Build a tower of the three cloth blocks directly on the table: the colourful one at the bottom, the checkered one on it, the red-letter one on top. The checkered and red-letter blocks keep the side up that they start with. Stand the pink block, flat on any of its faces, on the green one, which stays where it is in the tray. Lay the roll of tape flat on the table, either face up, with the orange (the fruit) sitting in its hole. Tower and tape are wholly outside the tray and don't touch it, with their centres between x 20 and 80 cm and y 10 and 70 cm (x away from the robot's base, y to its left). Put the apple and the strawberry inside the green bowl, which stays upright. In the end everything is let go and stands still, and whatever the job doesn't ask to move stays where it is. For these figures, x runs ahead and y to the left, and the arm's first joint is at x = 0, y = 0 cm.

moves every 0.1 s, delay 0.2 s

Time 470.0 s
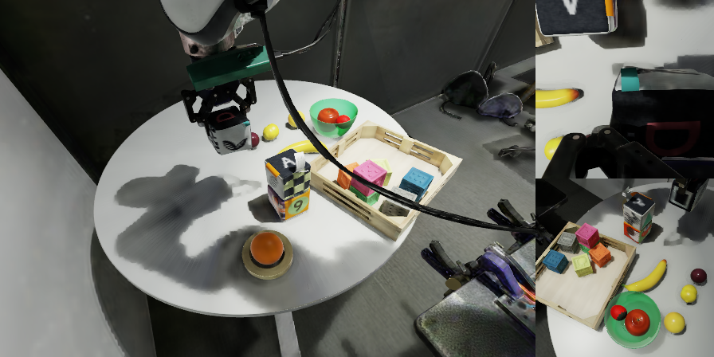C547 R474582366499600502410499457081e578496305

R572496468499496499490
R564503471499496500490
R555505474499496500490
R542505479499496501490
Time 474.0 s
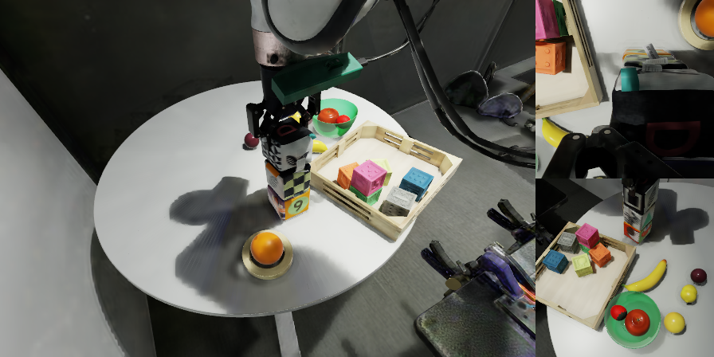C547 R503588354500600500412500453081e596473296

hold
hold
hold
R501488499
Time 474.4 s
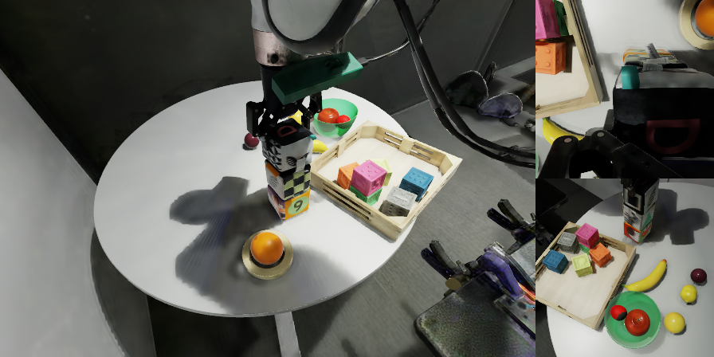C547 R503588354500600500412500453089e596473295

R503477498
R504459497
R507444495
R514442490
R521447486
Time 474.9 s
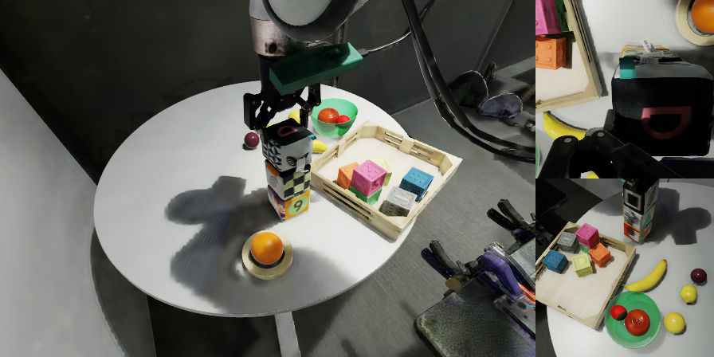C547 R502580355499600501412500453089e598471294

R523462484
R523476483
R520489485
R516497488
